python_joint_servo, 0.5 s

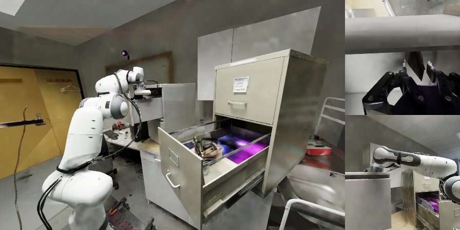R joints 20 22 7 -55 7 86 -39, 591 327 479, 5 22 -97, -92 40 4, 45. Camera -86 -495 639, 81 54 -24, 54 -84 -5
arm.servo_j([0.353, 0.388, 0.122, -0.959, 0.127, 1.494, -0.674])
arm.gripper.move(0.045)

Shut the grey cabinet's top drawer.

arm.servo_j([0.269, 0.234, 0.143, -0.916, 0.224, 1.583, -0.798])
arm.gripper.move(0.033)
